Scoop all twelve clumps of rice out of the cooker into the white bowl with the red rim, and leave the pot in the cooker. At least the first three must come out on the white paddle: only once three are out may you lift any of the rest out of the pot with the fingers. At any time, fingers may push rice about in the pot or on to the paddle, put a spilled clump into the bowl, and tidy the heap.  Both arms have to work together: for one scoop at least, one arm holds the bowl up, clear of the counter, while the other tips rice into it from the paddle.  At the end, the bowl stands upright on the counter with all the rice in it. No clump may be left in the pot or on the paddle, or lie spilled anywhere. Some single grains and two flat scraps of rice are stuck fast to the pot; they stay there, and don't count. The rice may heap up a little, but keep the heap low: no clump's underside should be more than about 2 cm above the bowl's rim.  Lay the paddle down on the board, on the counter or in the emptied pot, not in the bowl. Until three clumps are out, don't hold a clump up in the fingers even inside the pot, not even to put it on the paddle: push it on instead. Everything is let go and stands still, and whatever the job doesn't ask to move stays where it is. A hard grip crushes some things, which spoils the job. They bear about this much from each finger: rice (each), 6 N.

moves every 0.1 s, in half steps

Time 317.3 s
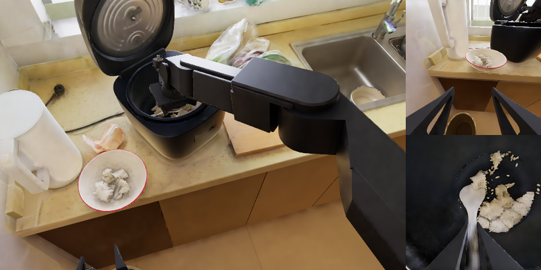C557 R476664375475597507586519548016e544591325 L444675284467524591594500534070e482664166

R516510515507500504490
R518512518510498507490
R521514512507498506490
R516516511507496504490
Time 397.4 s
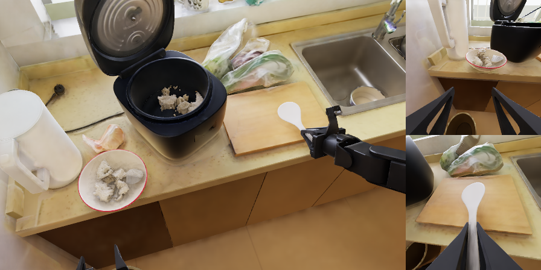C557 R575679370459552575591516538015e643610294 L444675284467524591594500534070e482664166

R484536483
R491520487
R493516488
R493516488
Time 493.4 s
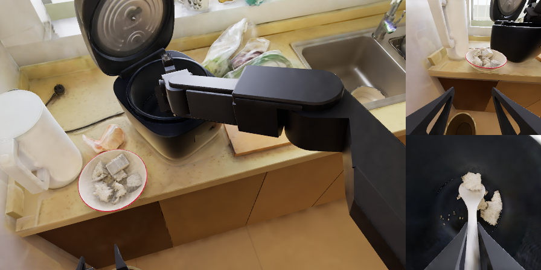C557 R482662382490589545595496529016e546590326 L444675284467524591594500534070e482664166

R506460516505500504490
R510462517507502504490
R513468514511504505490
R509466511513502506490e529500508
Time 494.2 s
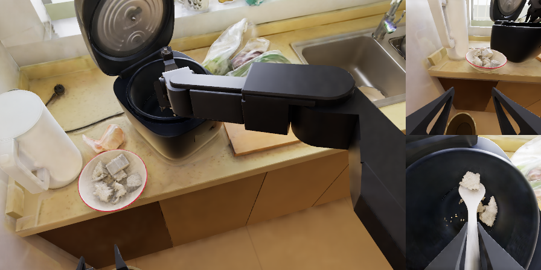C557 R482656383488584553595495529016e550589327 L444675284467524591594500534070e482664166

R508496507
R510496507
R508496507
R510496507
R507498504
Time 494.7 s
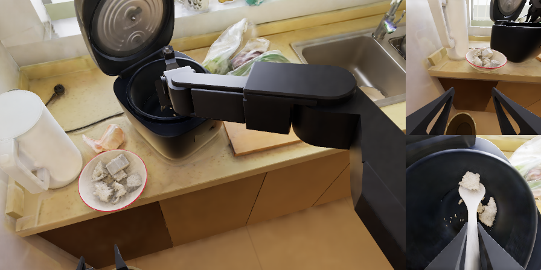C557 R483656384487584553596496529016e551589328 L444675284467524591594500534070e482664166

R503498503
hold
hold
hold
R501496498506500502490
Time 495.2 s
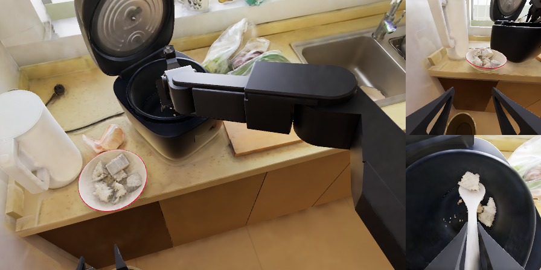C557 R483655384488584553596496528016e551589328 L444675284467524591594500534070e482664166

R501492496512500503490
R503486490512498503490
R503480488510496503490
R508472488519486506490
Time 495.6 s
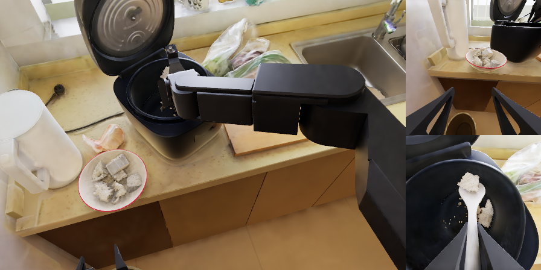C557 R484651384485577562596496529016e556590329 L444675284467524591594500534070e482664166

R514468487529480508490
R529474486530474511490
R532484484528466512490
R528496481521468512490
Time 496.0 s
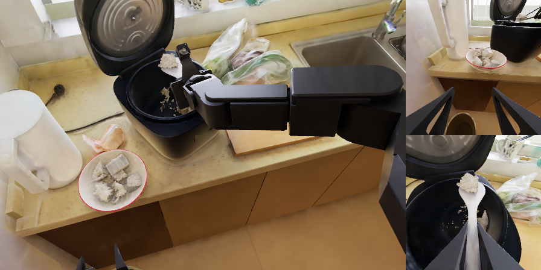C557 R490645384466559573589495545016e572591330 L444675284467524591594500534070e482664166

R527496485521476512490e578530496
R514498452512462508490
R506498421501450504490
R498492398502454501490
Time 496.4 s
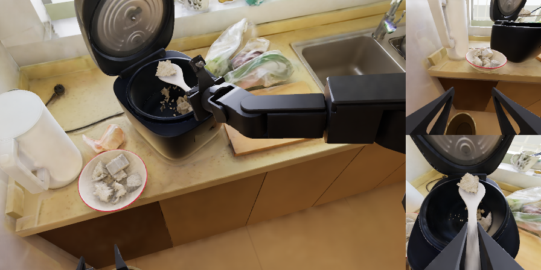C557 R493644374444551565575497566016e588594329 L444675284467524591594500534070e482664166

R486492383504460499490
R463488362504458501490e523510494
R460488357501458502490e514516496
R470508366497466503490
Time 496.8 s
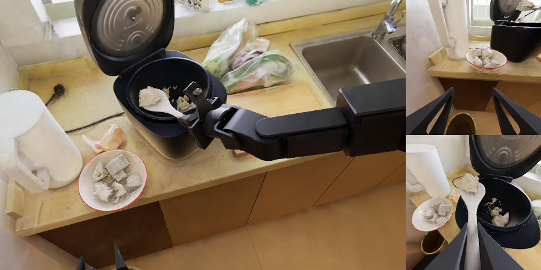C557 R488641351428548550555495583016e593595328 L444675284467524591594500534070e482664166

R475530370498470499490
R473556378495476496490
R467576384495482494490
R459590388495484494490e442580493
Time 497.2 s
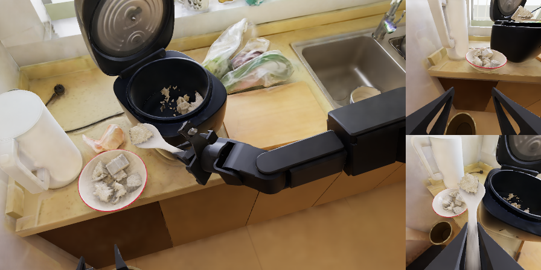C557 R484651332424549542545494589016e589602328 L444675284467524591594500534070e482664166

R461594391493486494490e441588487
R472598409489492488490
R471592419490490485490
R474564453486490471490
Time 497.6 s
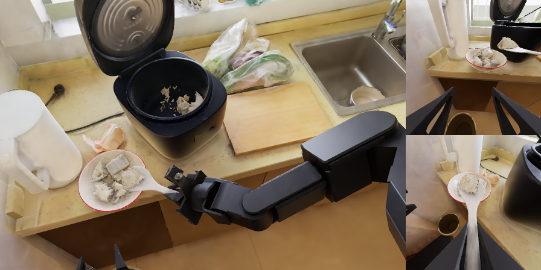C557 R480669315427560533539497592016e579613326 L444675284467524591594500534070e482664166

R482550482480492455490
R477496506477496456490
R466452515478502460490
R462452510473508465490
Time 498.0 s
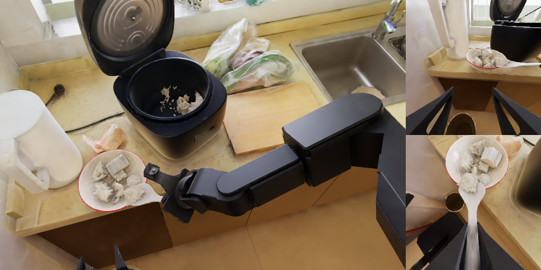C557 R479671313452586516539505592016e568605328 L444675284467524591594500534070e482664166

R455458504465512469490e439468501
R452462509464516473490e441484495
R451466513463522477490
R452466515464528481490
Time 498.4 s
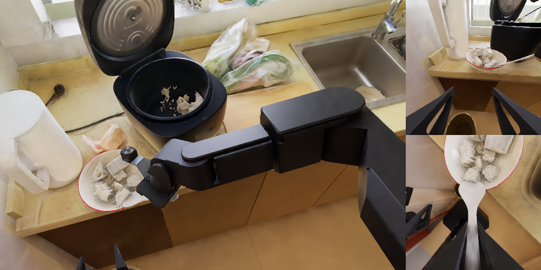C557 R472665312471596493552522582016e559601328 L444675284467524591594500534070e482664166

R453468518465534484490
R455454518468534487490
R458438517474530488490
R470400518495514494490
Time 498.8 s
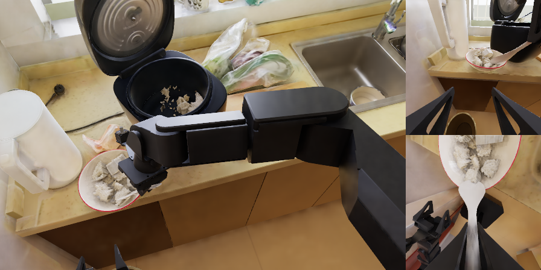C557 R468659313479595477570531564016e551599327 L444675284467524591594500534070e482664166

R480372519513498498490
R493358519519490499490
R495360511519488499490
R514388537522488496490
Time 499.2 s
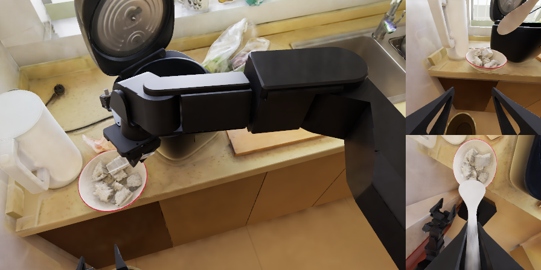C557 R467632319482597486569523569016e551578327 L444675284467524591594500534070e482664166

R530410569524488495490
R551442604525492493490
R561464626525496493490e548424493
R564472631523500492490e542430491
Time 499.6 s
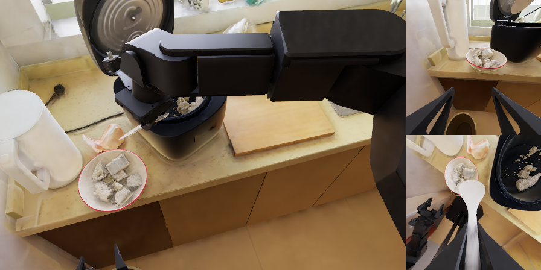C557 R476622336485599499562510578016e558564327 L444675284467524591594500534070e482664166

R565464629526500491490
R539474582516502496490
R519490535505506497490
R501496504
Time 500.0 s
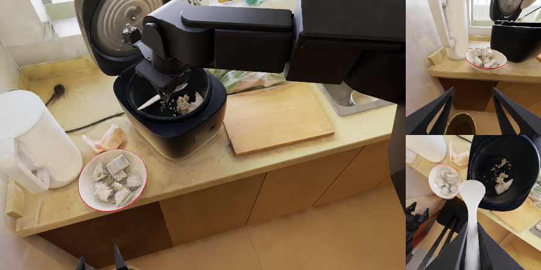C557 R482618350487599507562502578016e563559326 L444675284467524591594500534070e482664166

R498496501
R498496501
R498496499
R496494499
R494494498
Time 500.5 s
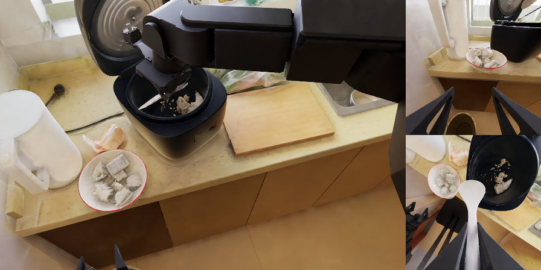C557 R482618350488599508562502578016e563559326 L444675284467524591594500534070e482664166

R494498498
hold
hold
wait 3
R520506518510474501490
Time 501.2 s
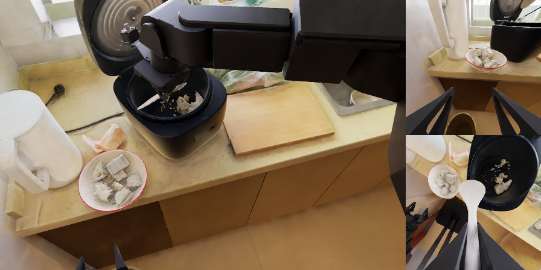C557 R482618350488599508562501578016e562558326 L444675284467524591594500534070e482664166

R538512534518448503490
R566516552519446506490
R575520557519446506490
R558522550518446501490e558506502
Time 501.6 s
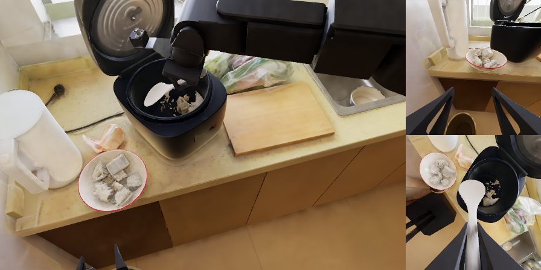C557 R489618358477596517517486598016e574559327 L444675284467524591594500534070e482664166

R544524548520446497490e535508502
R545518561524448497490
R548510564521450500490
R543508567521454498490
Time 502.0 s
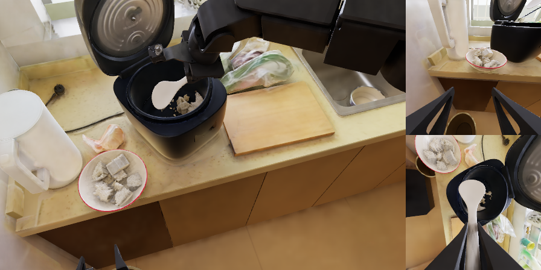C557 R494621366469592523471468590016e578559327 L444675284467524591594500534070e482664166

R532504563522454496490
R523500557523452494490
R513494549524450495490e498516506
R494488536522446496490e491510504
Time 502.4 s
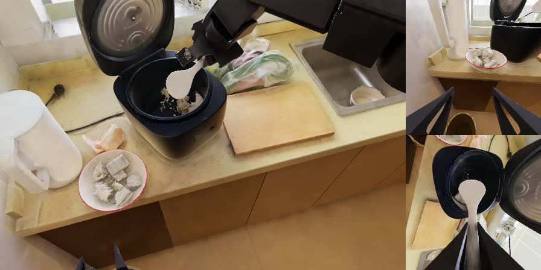C557 R501621378467590529441456568016e578559327 L444675284467524591594500534070e482664166

R483492524518446497490
R489502522522446490490
R491496522522444488490
R493486519525444486490
